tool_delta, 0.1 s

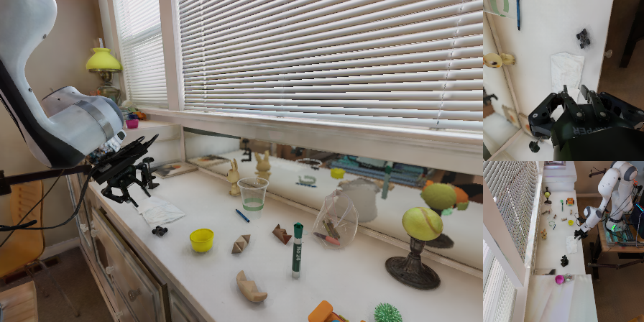R -309 301 665, 31 90 32, -66 45 -61, 40. Camera 366, 0 27 96, 100 2 0

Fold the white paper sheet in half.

R502490440489501498499
